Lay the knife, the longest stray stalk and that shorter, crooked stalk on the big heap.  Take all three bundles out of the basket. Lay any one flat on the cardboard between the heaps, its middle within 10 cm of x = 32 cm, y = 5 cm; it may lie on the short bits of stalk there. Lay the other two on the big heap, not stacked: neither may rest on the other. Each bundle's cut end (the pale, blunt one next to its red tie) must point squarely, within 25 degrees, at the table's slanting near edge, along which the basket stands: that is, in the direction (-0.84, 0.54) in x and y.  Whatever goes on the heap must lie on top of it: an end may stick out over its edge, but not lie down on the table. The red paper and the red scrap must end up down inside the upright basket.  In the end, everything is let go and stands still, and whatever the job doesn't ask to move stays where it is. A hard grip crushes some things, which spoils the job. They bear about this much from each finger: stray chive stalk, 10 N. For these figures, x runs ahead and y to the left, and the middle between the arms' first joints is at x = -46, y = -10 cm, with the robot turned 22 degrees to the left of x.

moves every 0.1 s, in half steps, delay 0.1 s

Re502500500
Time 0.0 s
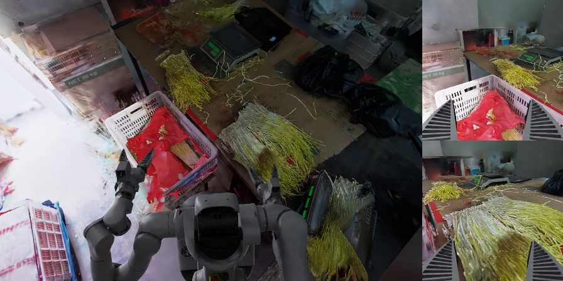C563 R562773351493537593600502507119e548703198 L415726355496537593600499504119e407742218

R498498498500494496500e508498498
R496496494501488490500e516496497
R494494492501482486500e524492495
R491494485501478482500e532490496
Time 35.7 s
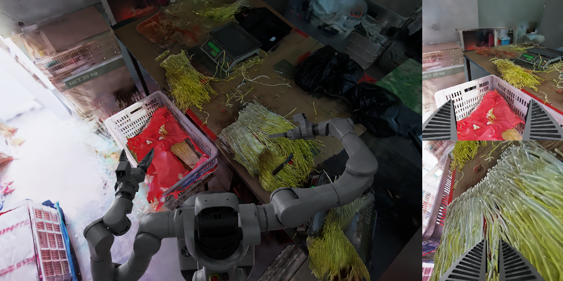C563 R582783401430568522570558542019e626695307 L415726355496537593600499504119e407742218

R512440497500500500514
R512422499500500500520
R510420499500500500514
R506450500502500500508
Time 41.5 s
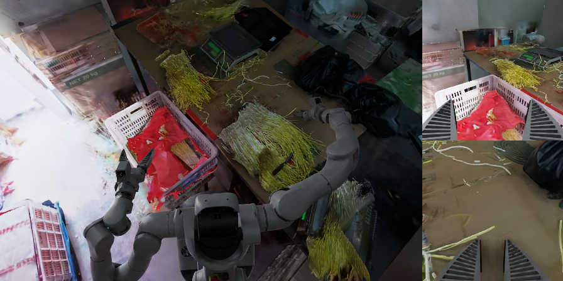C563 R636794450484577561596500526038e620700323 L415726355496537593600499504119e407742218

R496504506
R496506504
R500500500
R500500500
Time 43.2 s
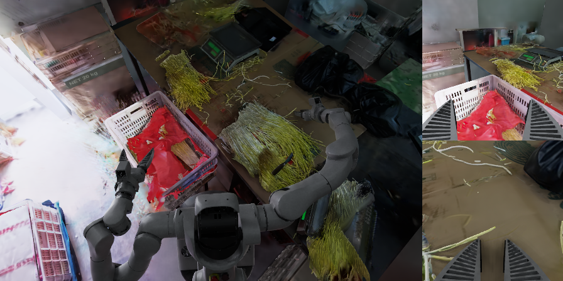C563 R635794450483577561596500527038e620700324 L415726355496537593600499504119e407742218

R498496504
R498496504
R498498504
R498498504
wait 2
R500502502
R502506500
R500506498
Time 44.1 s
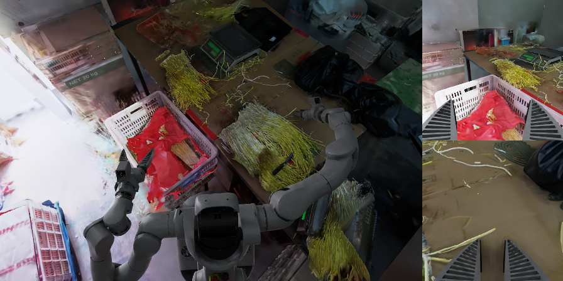C563 R635794451483577562596500527038e620701324 L415726355496537593600499504119e407742218

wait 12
R500502498
R500500498
R500500498500500500469
R500500498500500500469
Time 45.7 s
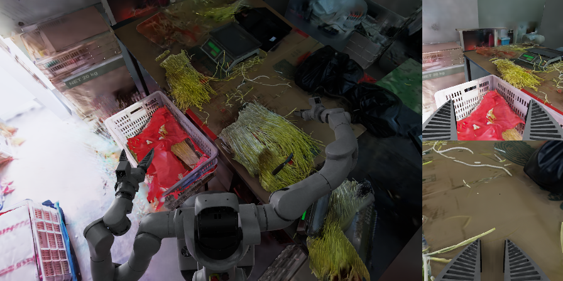C563 R635794451483577562596500527029e620701324 L415726355496537593600499504119e407742218

R500500500500500500487
R502500500500500500505
hold
hold
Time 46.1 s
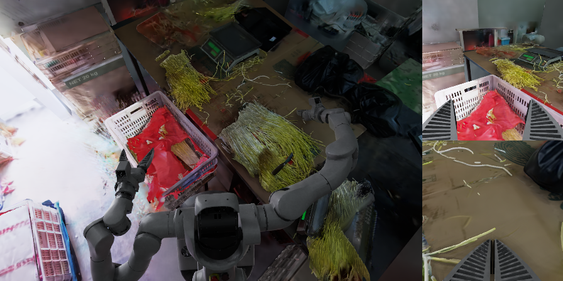C563 R635794451483577562596500527003e620701324 L415726355496537593600499504119e407742218

hold
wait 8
R500486500
R500470498
R502456492
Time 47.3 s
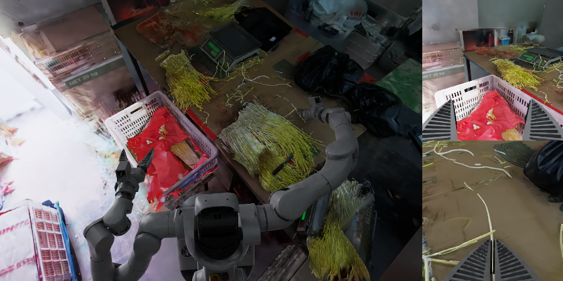C563 R635792451483576563596500527003e620700323 L415726355496537593600499504119e407742218

R505452484
R507444484
R507438482
R505460488
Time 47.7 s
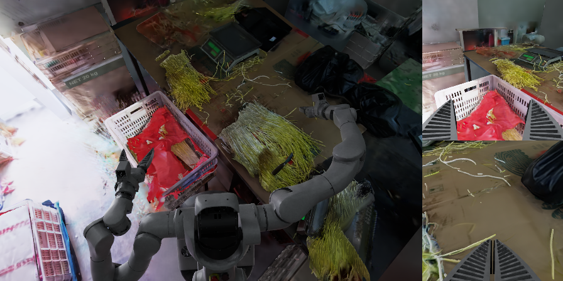C563 R635782449483576562596500527003e622696320 L415726355496537593600499504119e407742218

R502484496
R504504494
R504506492
R504506492
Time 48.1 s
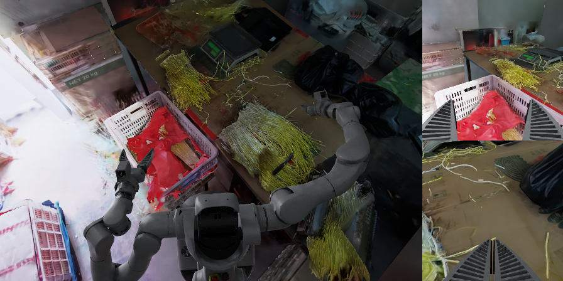C563 R635778449482576563596500527003e623694319 L415726355496537593600499504119e407742218

R504506492
R502504494
R502504496
R500502498
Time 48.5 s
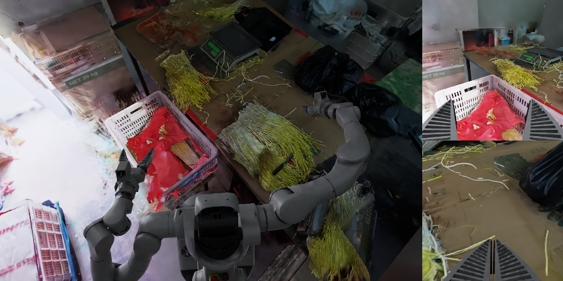C563 R636779448483576562596500527003e623694318 L415726355496537593600499504119e407742218

hold
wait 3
R500516504500500500512
R500532508500500500512
R495540514500500500519
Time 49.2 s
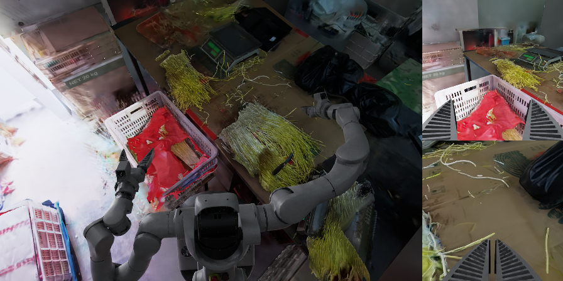C563 R636782448483577562596500526011e622695319 L415726355496537593600499504119e407742218

R493538516500498500514
R493530514502498500508
R493524512
R493518512
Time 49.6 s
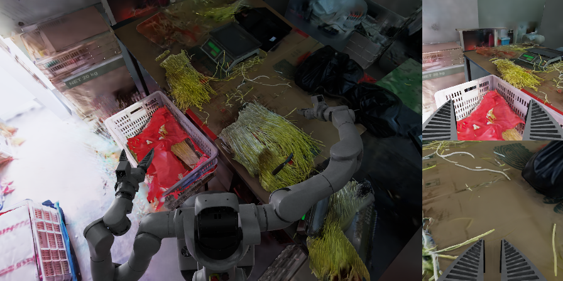C563 R636789449483577561596500527026e621698322 L415726355496537593600499504119e407742218

R495514512
R495510512
R493508512
R493502510
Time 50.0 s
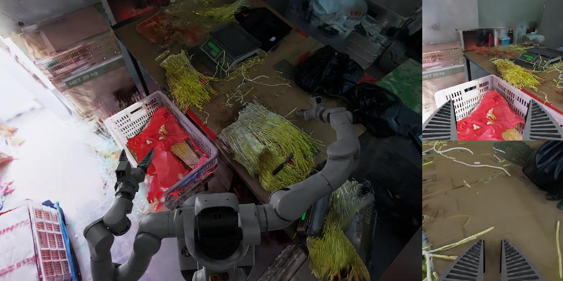C563 R636793450483577561596500527026e620700323 L415726355496537593600499504119e407742218

R494500508
R493498510
R493498510
R493498510
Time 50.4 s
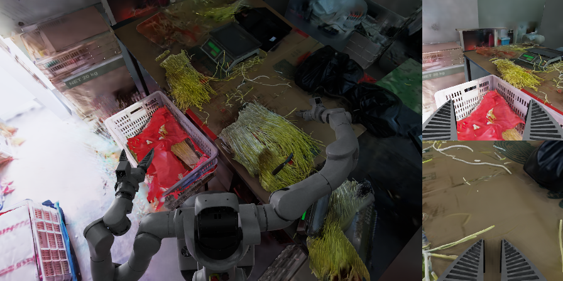C563 R636794450483577561596500527026e620700323 L415726355496537593600499504119e407742218

R494500508
R494502508
R500500500500500500500
R500500500
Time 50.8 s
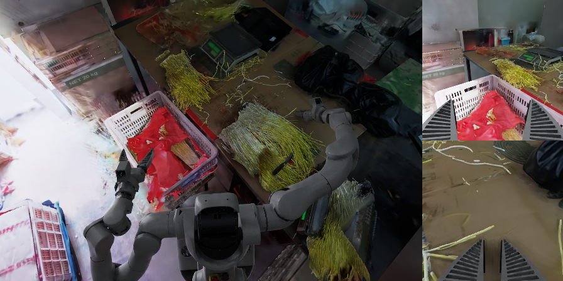C563 R636794450483577561596500527026e620701323 L415726355496537593600499504119e407742218

R498490502
R498492502
R498492502
hold
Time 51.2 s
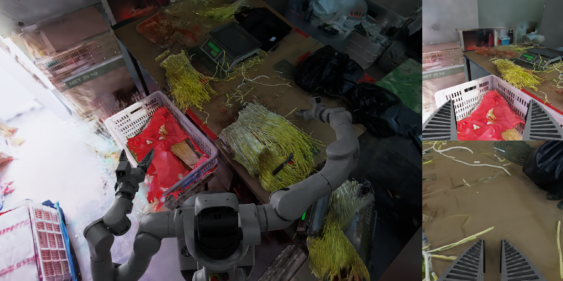C563 R636793450483577561596499527026e620700323 L415726355496537593600499504119e407742218

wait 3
R498502504
R496504506502500502500
R492504508
R489498511
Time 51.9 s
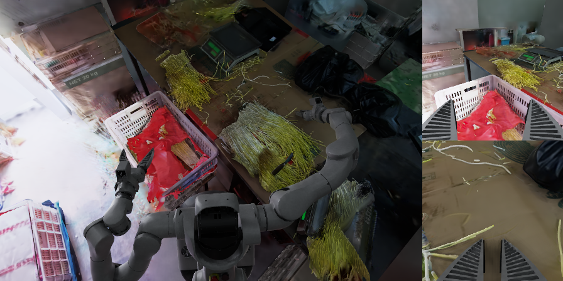C563 R636794449483578561596500527026e620700323 L415726355496537593600499504119e407742218

R491496512
R493496510
R494496508
R500500500500500500500
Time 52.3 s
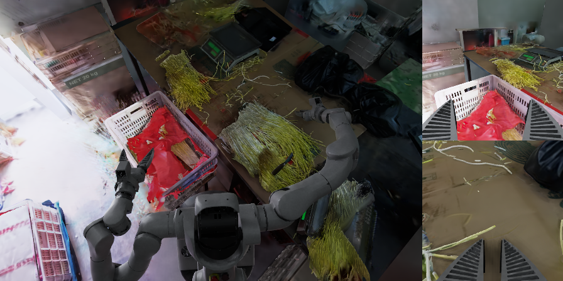C563 R635794450483577561596500527026e620700323 L415726355496537593600499504119e407742218

R500500500
R504496500
R504494498
R508490492
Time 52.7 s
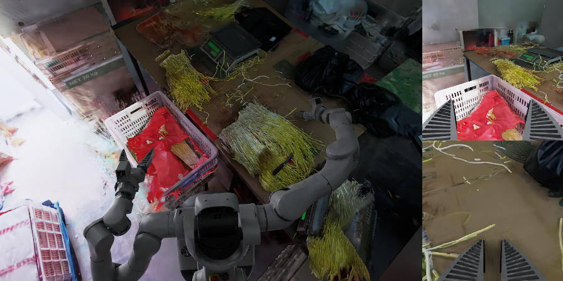C563 R636794449483578561596500527026e620700323 L415726355496537593600499504119e407742218

R506492494
R502496498
hold
hold
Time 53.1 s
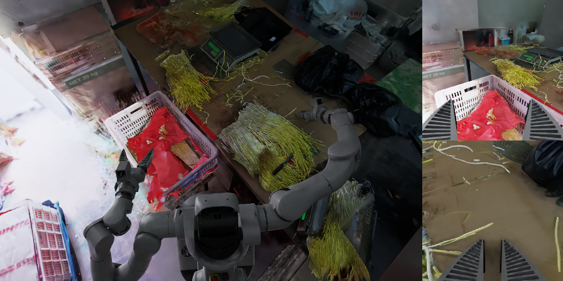C563 R637793448483578561596500527026e621700322 L415726355496537593600499504119e407742218

hold
R500500500
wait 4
R498500504502500500500
R494502508504500500500
R494500508
R494502504
R496502504
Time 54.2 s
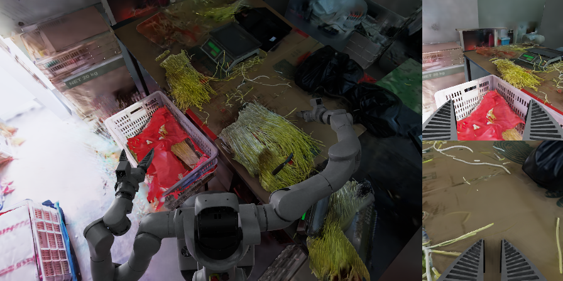C563 R637794448483577562596499527026e621700321 L415726355496537593600499504119e407742218

R496504504
R496502504
R496502504502498500480
R496500504502498500480
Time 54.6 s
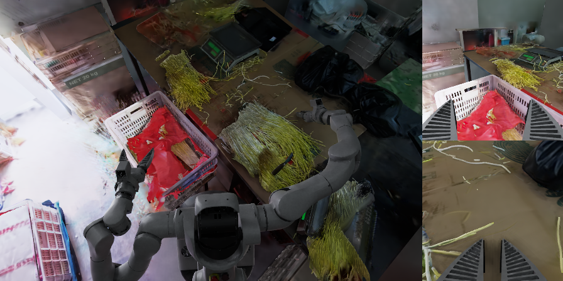C563 R636794448483577562596500527020e621700321 L415726355496537593600499504119e407742218

R498502502500500500492
hold
hold
hold
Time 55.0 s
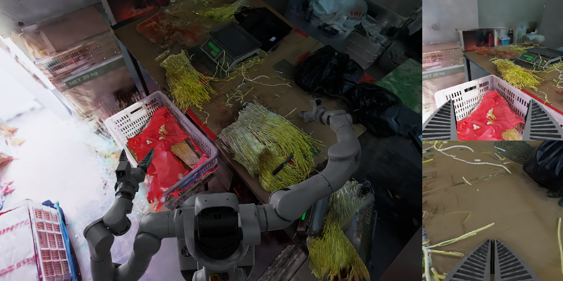C563 R636794448483576562596499527003e621700321 L415726355496537593600499504119e407742218

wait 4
R498484502
R500468500
R502448496
R503442490
R503432490
